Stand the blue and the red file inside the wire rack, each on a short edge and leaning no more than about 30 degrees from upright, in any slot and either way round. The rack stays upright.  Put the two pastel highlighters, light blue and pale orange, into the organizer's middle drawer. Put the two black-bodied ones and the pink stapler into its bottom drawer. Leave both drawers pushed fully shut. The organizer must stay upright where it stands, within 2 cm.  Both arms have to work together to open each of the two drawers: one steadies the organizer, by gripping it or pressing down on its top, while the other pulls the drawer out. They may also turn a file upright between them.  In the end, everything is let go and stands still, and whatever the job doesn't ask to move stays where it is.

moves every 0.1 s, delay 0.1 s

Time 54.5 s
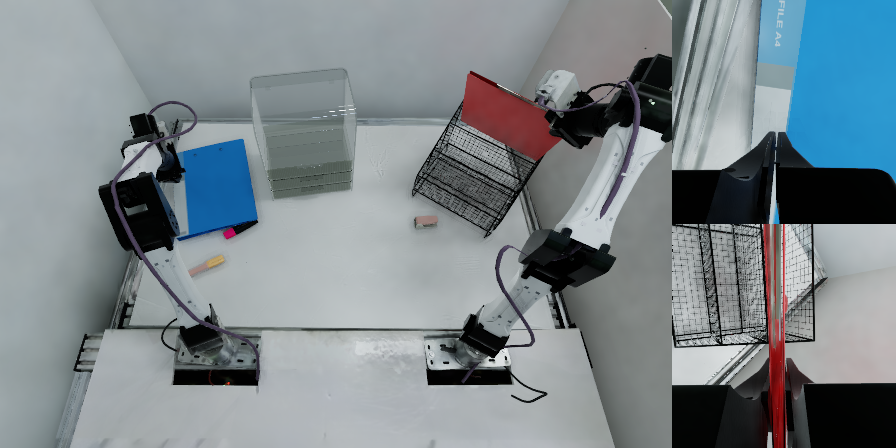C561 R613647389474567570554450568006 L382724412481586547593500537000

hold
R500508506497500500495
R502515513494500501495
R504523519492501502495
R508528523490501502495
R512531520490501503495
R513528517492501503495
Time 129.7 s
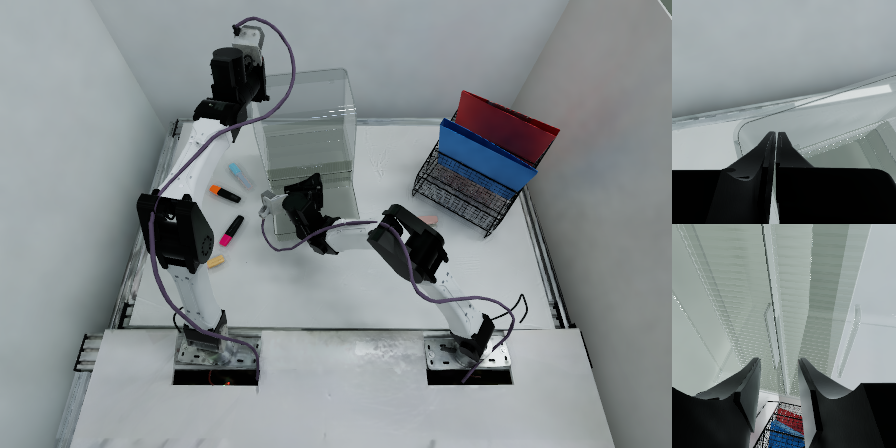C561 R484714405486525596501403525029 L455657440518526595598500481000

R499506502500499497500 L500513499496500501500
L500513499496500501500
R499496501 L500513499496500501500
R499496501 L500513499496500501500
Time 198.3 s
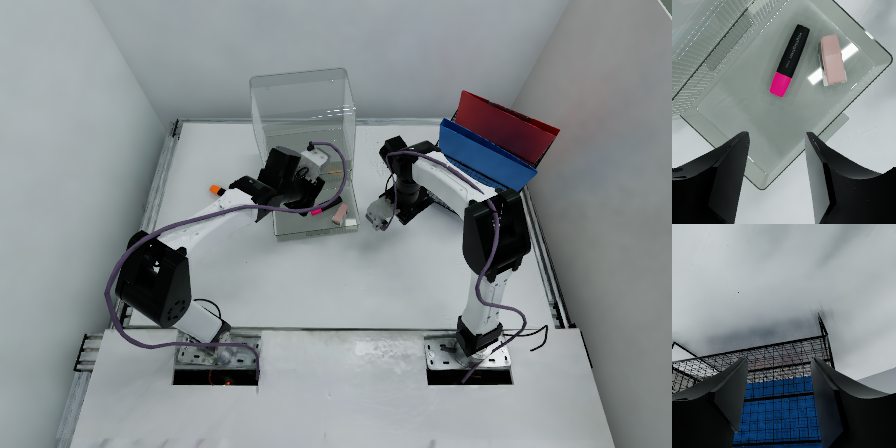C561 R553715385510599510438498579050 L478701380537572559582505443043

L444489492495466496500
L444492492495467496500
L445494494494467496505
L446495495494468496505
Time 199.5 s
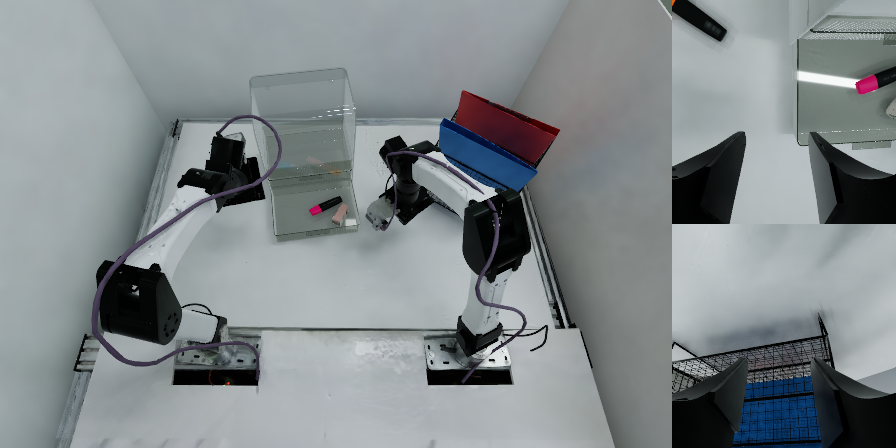C561 R553715385510599510438498579050 L443697381501580560597484520050

L463502511493470493500
L465502513493470493500
L465502516494470494500
L465503519494469494500
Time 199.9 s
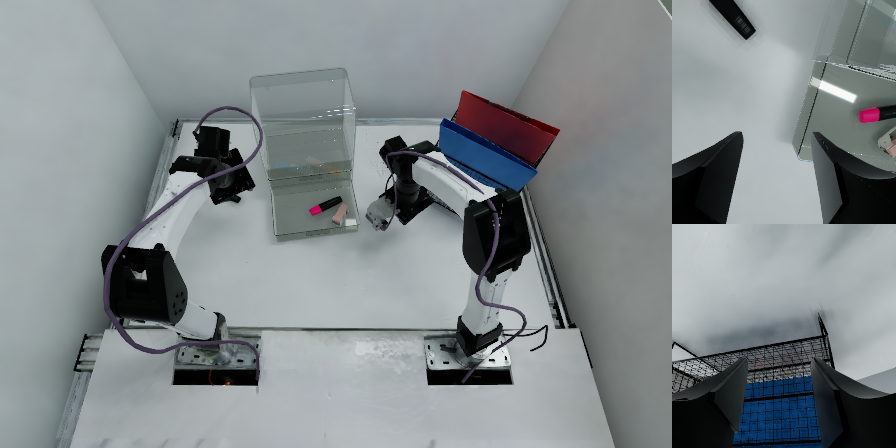C561 R553715385510599510438498579050 L435700386494584553587479544054

L464507521494469495500
L463510523494468495500
L462514525494469496500
L462516526494469497500
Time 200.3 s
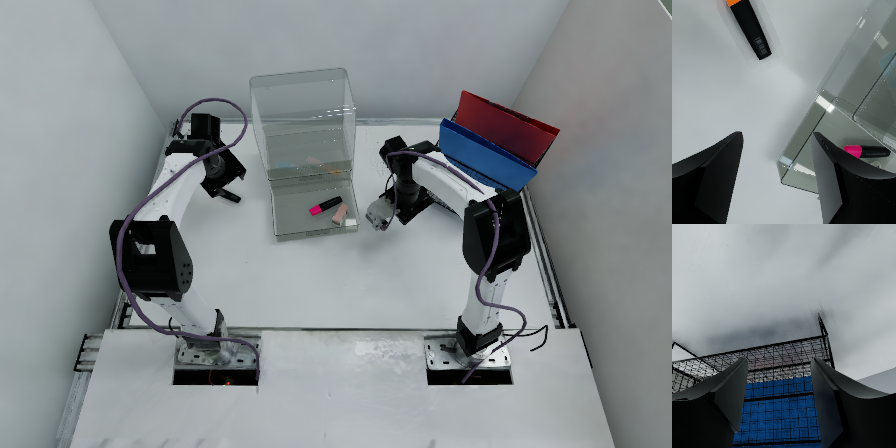C561 R553715385510599510438498579050 L428704395487588546571476566054

L468511517495476499500
L471514514496479501500
L474515510497482502500
L474516512497483502500
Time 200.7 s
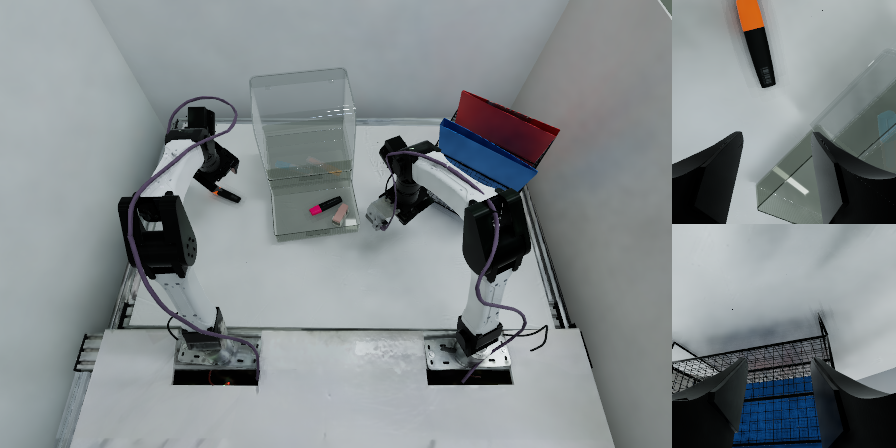C561 R553715385510599510438498579050 L423710402483591539558477578054

L476512508498486503500
L478510506499489503500
L481506504501491504500
L482507505501492504500
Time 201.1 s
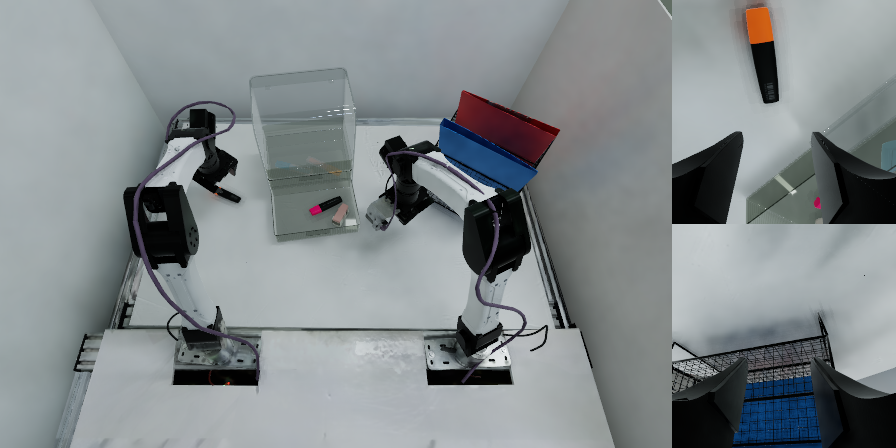C561 R553715385510599510438498579050 L421715404482592535552479583054

L482510504500493504500
L482512502499493504500
L482511501499493504500
L482510500499494504500
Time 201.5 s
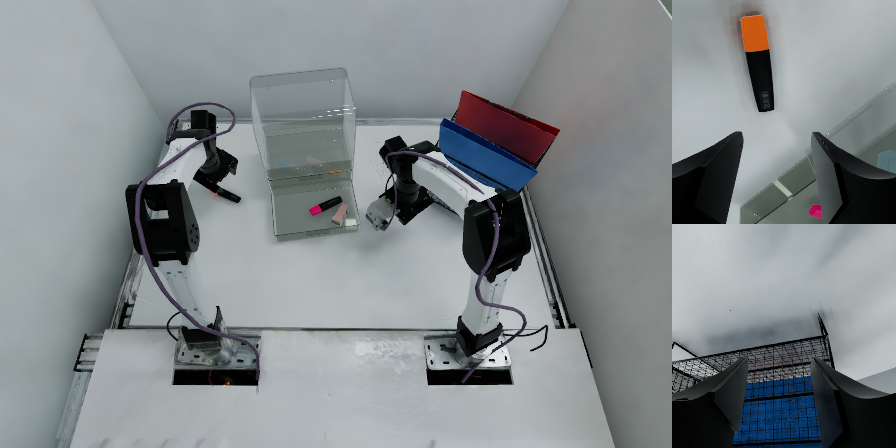C561 R553715385510599510438498579050 L420718406481592535550478584054

L482511499499494504500
L482511498499494504500
L483509496499494504500
L484506496498494504500
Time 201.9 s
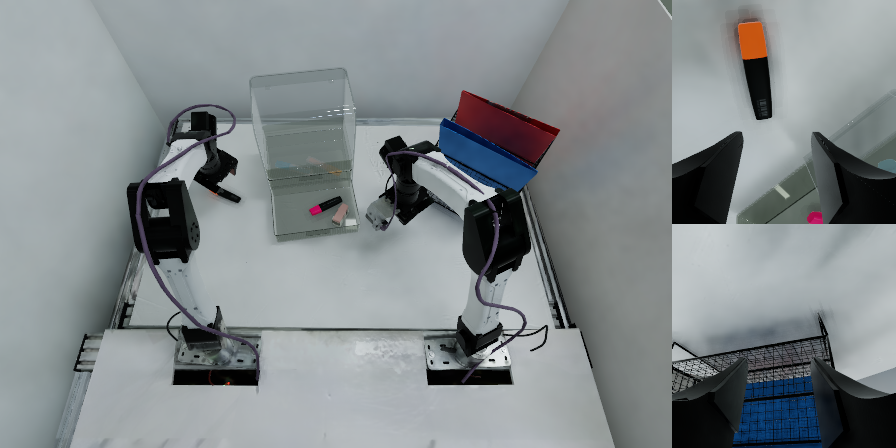C561 R553715385510599510438498579050 L420720407481591536550478584054

L484504496499494504500
L484503496499495504500
L484502496499495504500
L486502496498495504500
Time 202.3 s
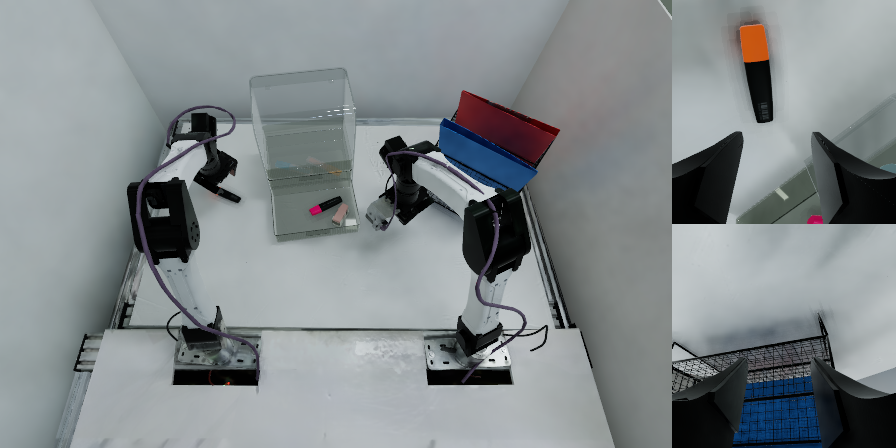C561 R553715385510599510438498579050 L418721406479591535548478585054

L491501496498497503500
L496501497
L500501497
L501501497
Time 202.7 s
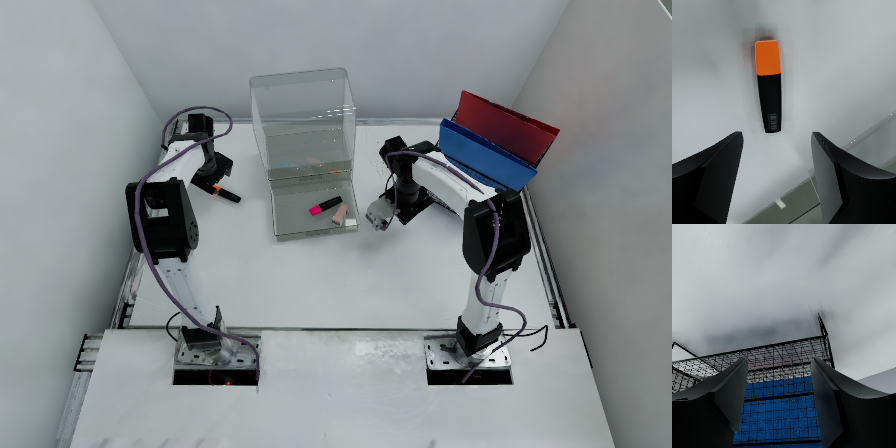C561 R553715385510599510438498579050 L415721406475591534546480586054

L501501498
L501501498
hold
hold
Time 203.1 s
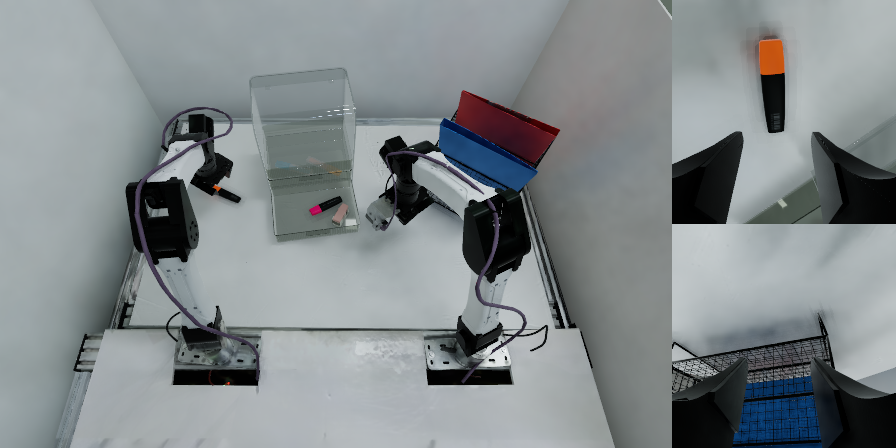C561 R553715385510599510438498579050 L415722405475591533546481587054

L501498501
L501498501
L501498502
L501498502
L501498502
L501498502
L501498502
L501498502
L501498502
L501498501
hold
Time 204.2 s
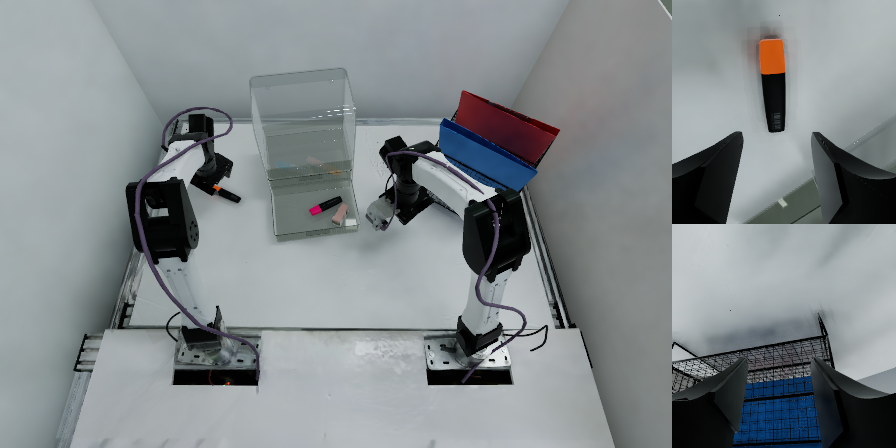C561 R553715385510599510438498579050 L415721406475591533546481587054

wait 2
L501511502501499500500
L501522504
L500530505
L500536504
L500529503
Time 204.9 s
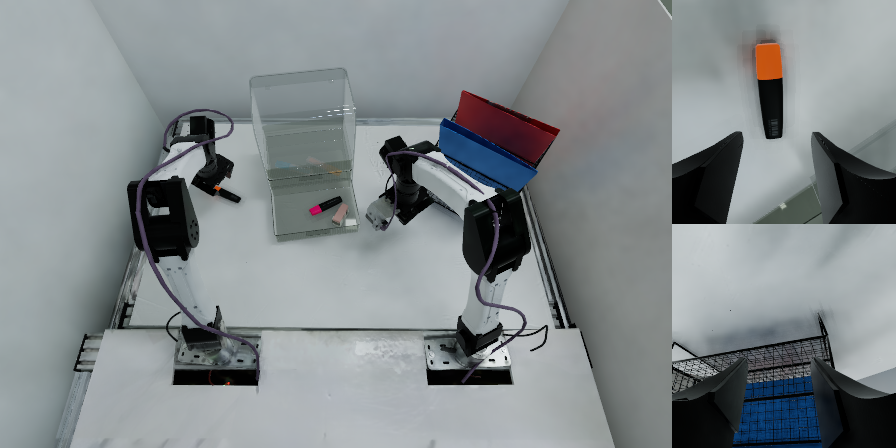C561 R553715385510599510438498579050 L415726406475591533546481587054

L500523504
L499518504
L499517503
L499519501
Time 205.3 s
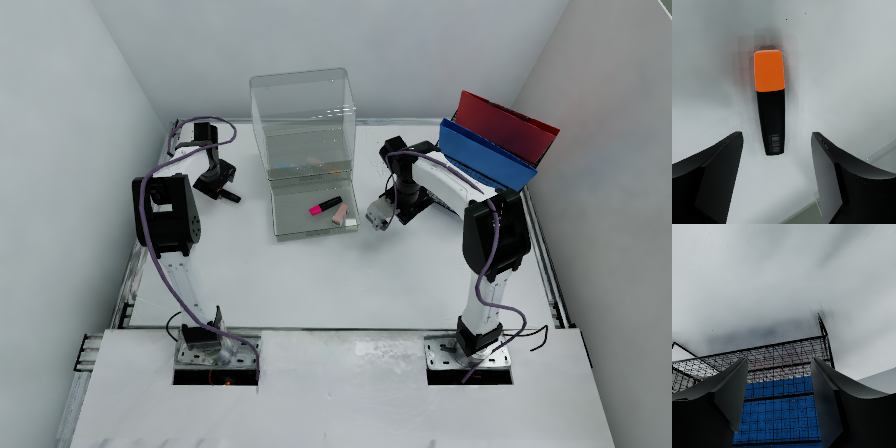C561 R553715385510599510438498579050 L415731408475591534546481587054

L499518500
L499518499
L499515499
L499515499
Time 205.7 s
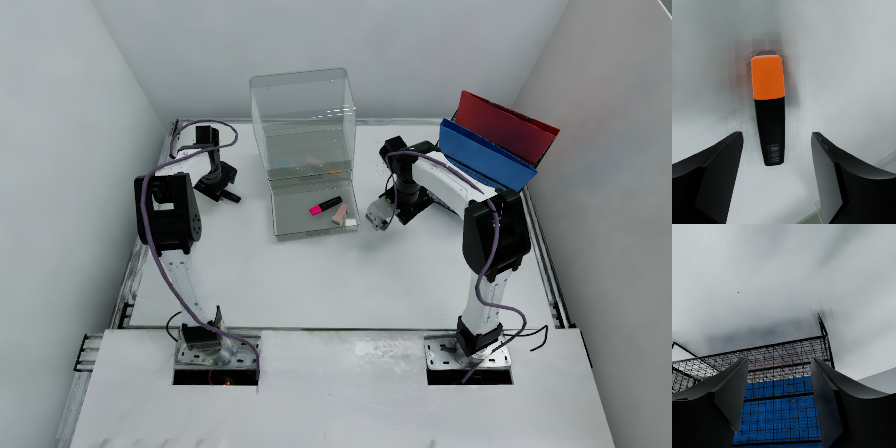C561 R553715385510599510438498579050 L415734408475591534546481586054

L499515499
L499514498
L499513497
L499510497
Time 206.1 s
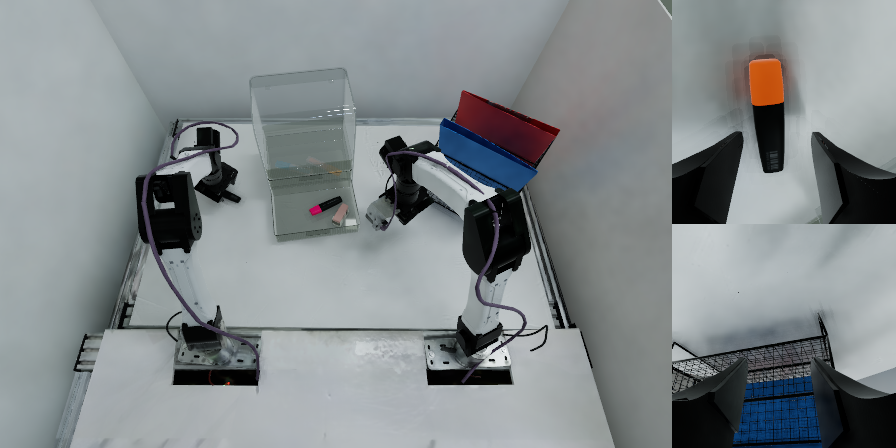C561 R553715385510599510438498579050 L415735409475591534546480586054

L499509497
L499509497
L499509497
L499508497
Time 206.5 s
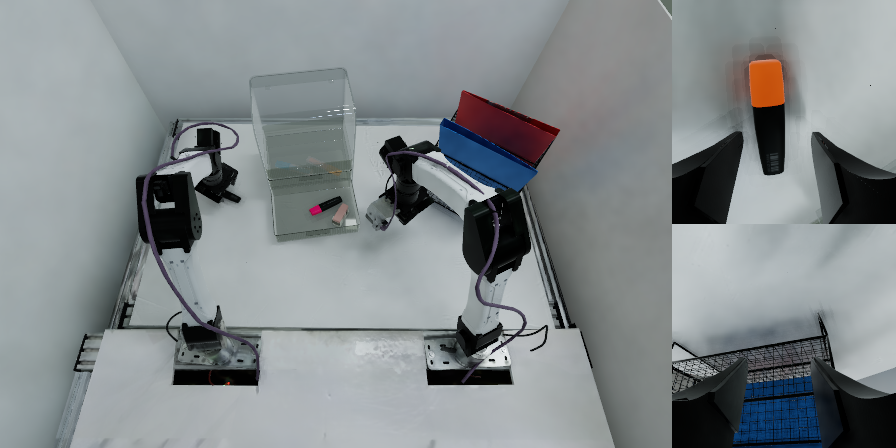C561 R553715385510599510438498579050 L415736408475591534546480586054

L499505498
L499502500
hold
hold
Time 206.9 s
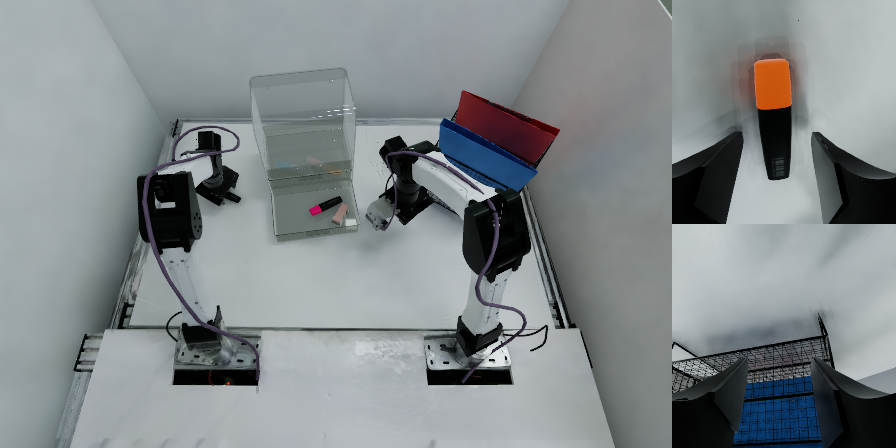C561 R553715385510599510438498579050 L415738408475591533546481587054

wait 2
L499499500500499500460
L499499500500499500460
L499499500500499500469
L500499500500500500489
